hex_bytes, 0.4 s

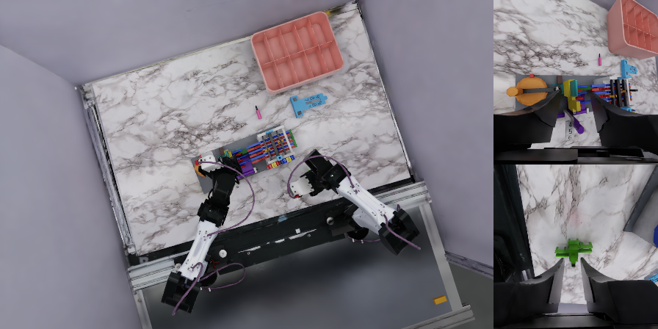R 264 1409 21, -22 97 -12, -48 0 88, 32. L -77 1315 87, -6 51 86, 88 -38 29, 57. Camera 1462, 0 100 5, 100 0 0

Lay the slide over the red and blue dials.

7FE800804800800800FFF8008008008008008005CB
